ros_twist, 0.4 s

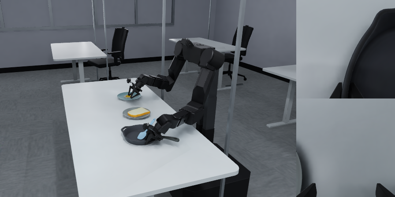R 438 -228 93, 64 -1 -77, 2 -100 3, 59. L 521 390 22, 62 -15 -77, 9 -96 27, 8. Camera 971 1696 796, -31 -89 -34, -94 33 0

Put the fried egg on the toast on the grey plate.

right_twist: {linear: {x: -0.002, y: 0.001, z: -0.004}, angular: {x: 0.00, y: 0.00, z: 0.00}}
right_gripper: {position: 0.060}
left_twist: {linear: {x: 0.001, y: 0.000, z: 0.001}, angular: {x: 0.00, y: -0.01, z: 0.01}}
left_gripper: {position: 0.020}
